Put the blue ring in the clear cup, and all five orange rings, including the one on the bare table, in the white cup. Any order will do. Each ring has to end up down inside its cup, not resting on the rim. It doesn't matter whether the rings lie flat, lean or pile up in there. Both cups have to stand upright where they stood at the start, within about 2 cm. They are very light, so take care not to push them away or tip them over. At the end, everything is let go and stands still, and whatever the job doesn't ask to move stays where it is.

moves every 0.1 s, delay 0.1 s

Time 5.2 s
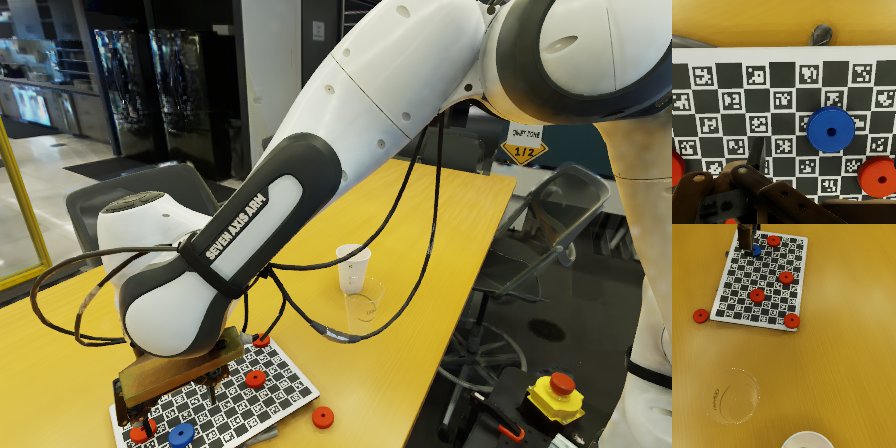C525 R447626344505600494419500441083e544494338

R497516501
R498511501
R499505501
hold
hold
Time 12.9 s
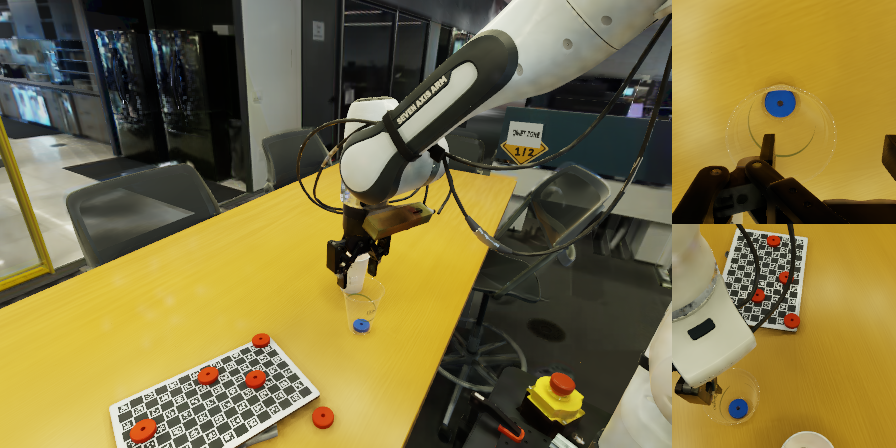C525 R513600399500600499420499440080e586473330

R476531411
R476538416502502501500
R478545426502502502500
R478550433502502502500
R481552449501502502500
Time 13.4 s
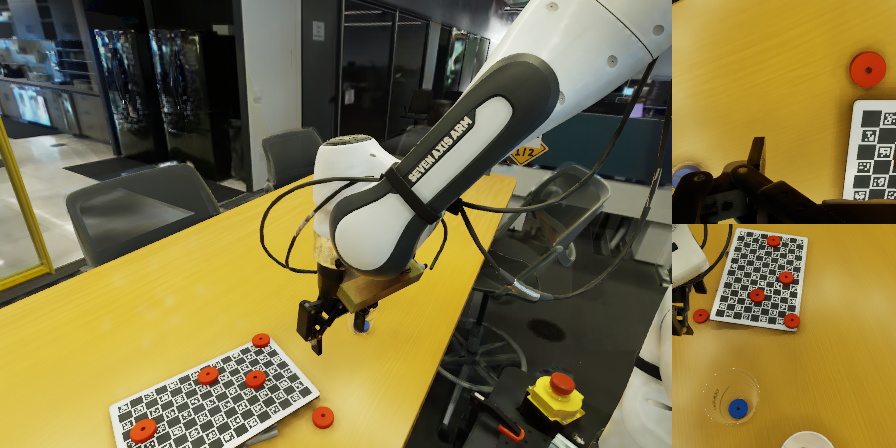C525 R505612367501600499420501440083e584473325

R483553462
R487549479
R490545489
R492538495
R492532498
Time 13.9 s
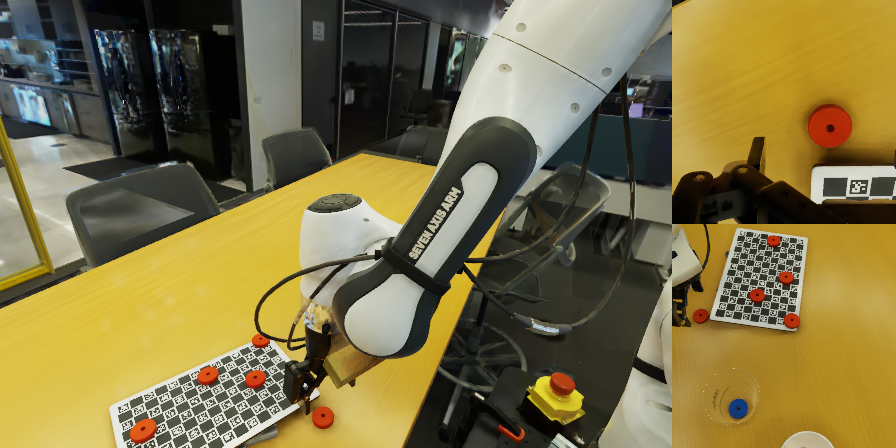C525 R502627356502600499420500441083e574475330

R493524500
R492519502
R492513502
R492509502
R492506502
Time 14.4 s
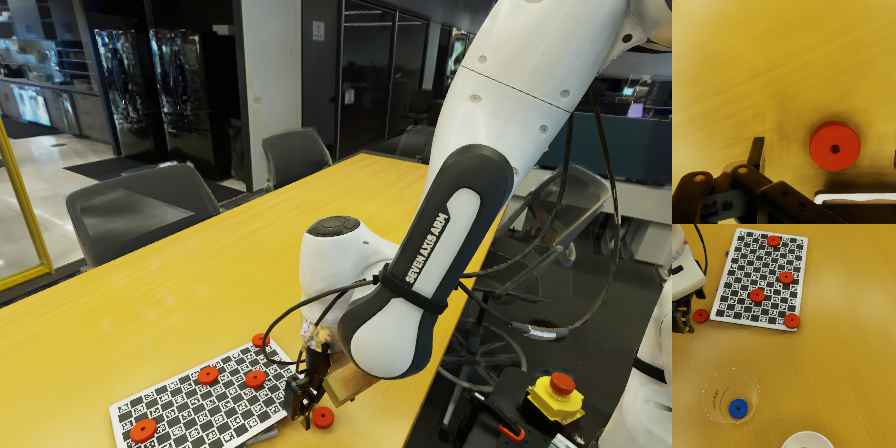C525 R502633356502600498419500441083e569478334

R492505501
R492505501
R494505500
R496504500
R498503501
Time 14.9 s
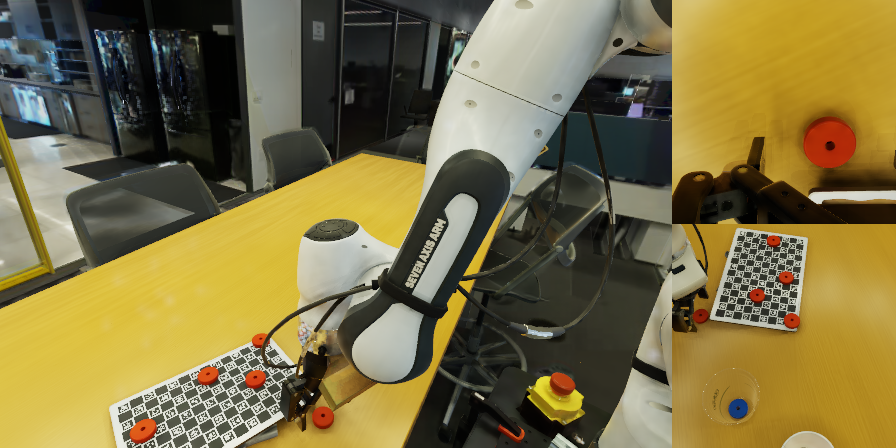C525 R500634356500600500419500441083e568478335

hold
hold
hold
hold
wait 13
R501498500500500500460
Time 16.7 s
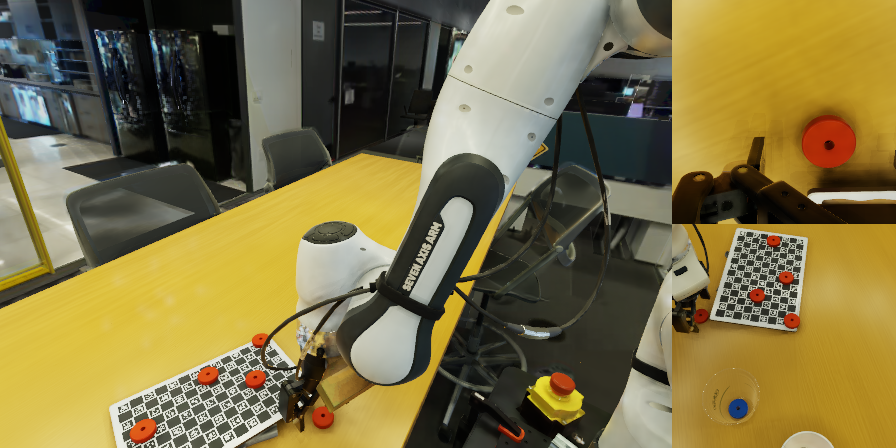C525 R500634357500600500419500441083e567479335

R501498500500500500460
R501499499500500500460
R501499499500500500460
R502500499500500500460
R502500499500500500460
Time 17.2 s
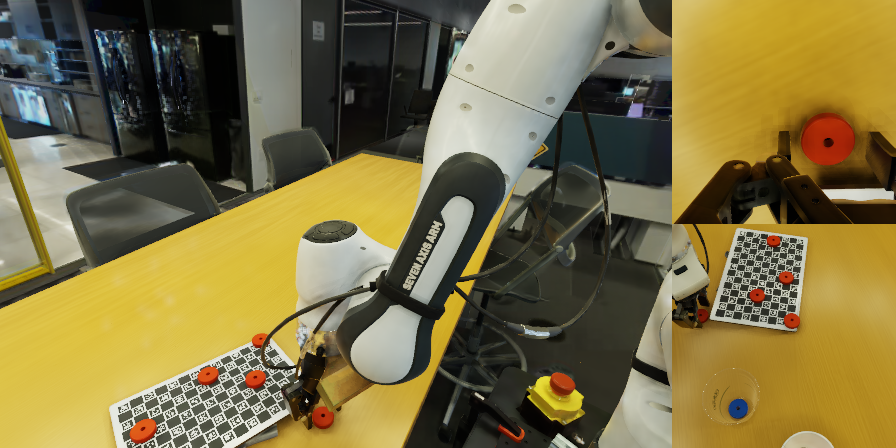C525 R500634357500600500419500441042e567479335

R502500499500500500460
R501500499500500500464
R500494499500500500464
R500488500500500500464
R500471503
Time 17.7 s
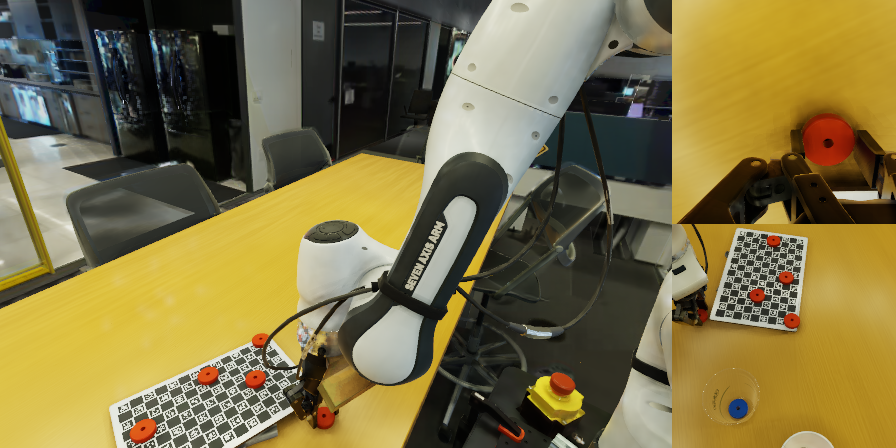C525 R500633356499600500419500441036e570477333

R502456506
R503439521
R503428535
R503431553
R503438566
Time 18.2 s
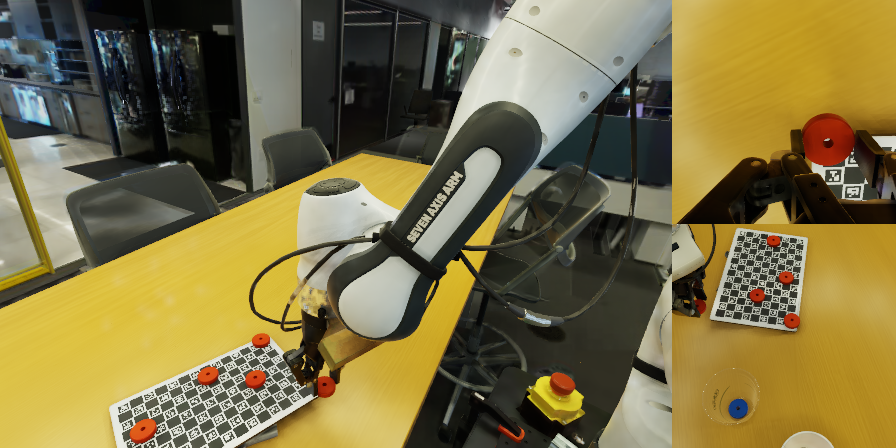C525 R500615364500600501419501442036e579474327

R504452576
R504465581
R504477584497499499490
R503484586496499499490
R503493589496498499490
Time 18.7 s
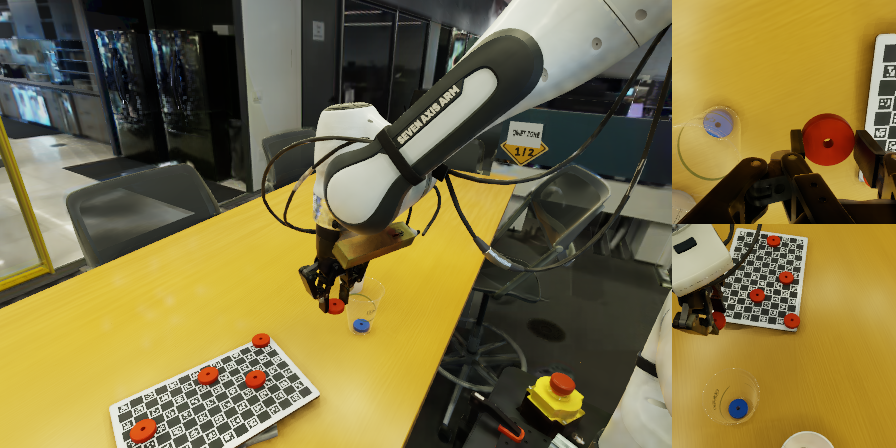C525 R504598393499600503418501443036e585473328

R503499592496498499490
R504505594497498498490
R505508594497498498490
R507511594497498498490
R510513594497498498490
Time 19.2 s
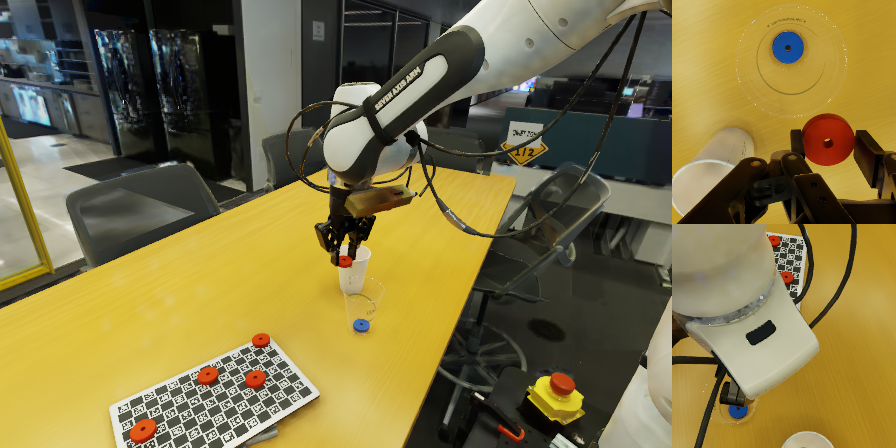C525 R509595425499600503418500443036e580476341

R512515585497498499490
R513517575496498499490
R510516555496498499490
R507514538496498500490
R501511522497498500490
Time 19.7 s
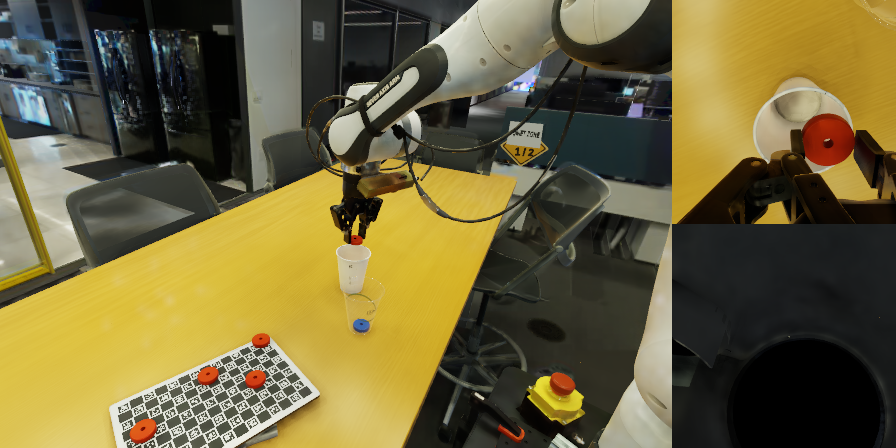C525 R516597450500600502418501443036e575482353

R497509512497498500490
R496508506497498500490
R496507505497498500490
R496508504497499500490
R496508504497499500490
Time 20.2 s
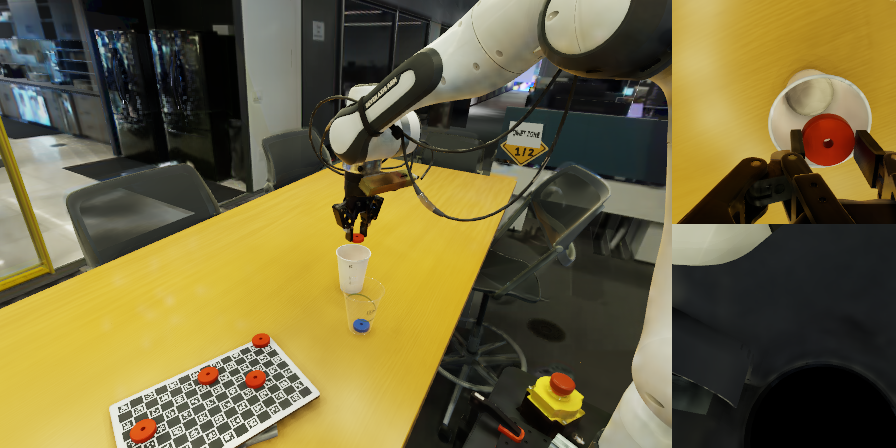C525 R516597452500600502418501442036e574484356

R496508505
R497506504
R498503503
hold
hold
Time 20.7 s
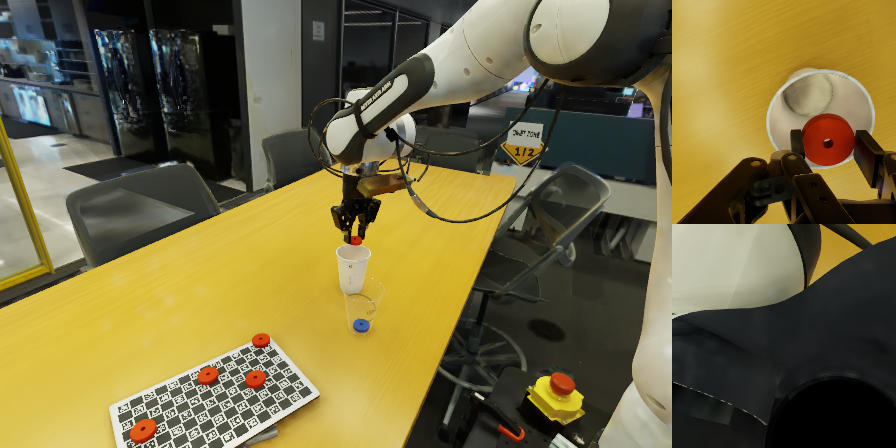C525 R515600453500600499419500441036e572486358

R501498498
R501498498
R502499498
R502499498
R502499498
R501499498
R501499498
R501499498
R501499498
R501499498
R501499498
R501499498
R501499498
hold
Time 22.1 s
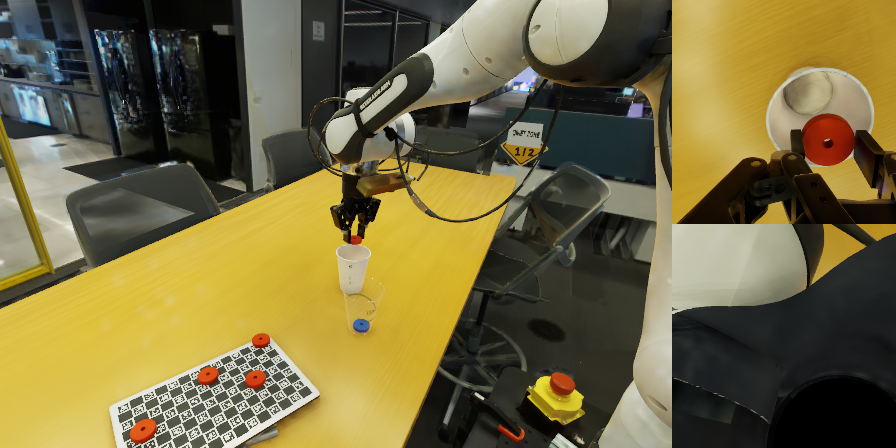C525 R515599453500600499419500441036e572486358

hold
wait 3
R500505501
R500510501
R500518502
R499526503
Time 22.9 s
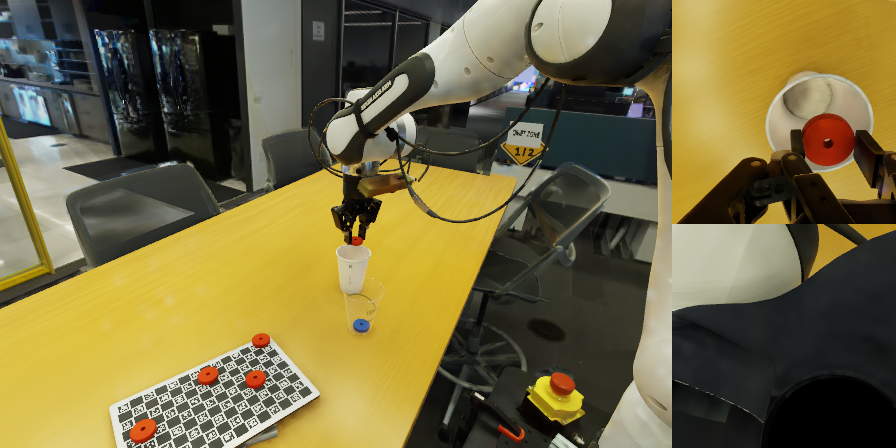C525 R516600452501600498419500441036e572486358

R497532506
R496538507
R496538508
R495537508
R495530509
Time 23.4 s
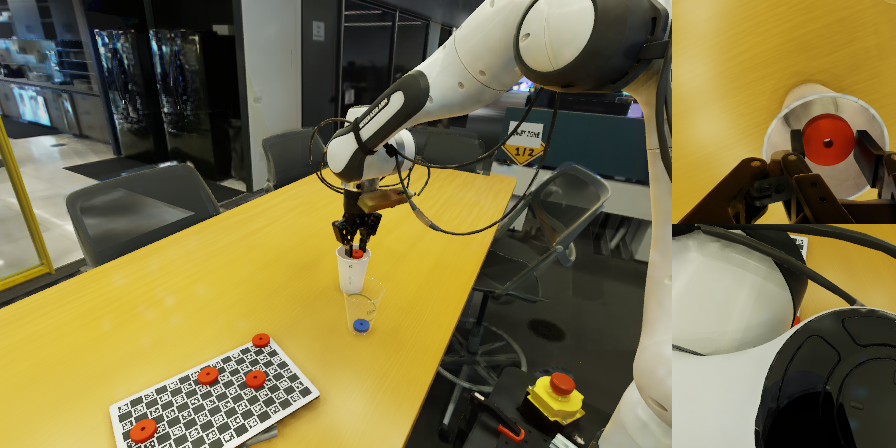C525 R517611451501600498419500442036e571488360

R495524509
R495516509502500502514
R495510508502500502505
R495500508502499502505
R496493508
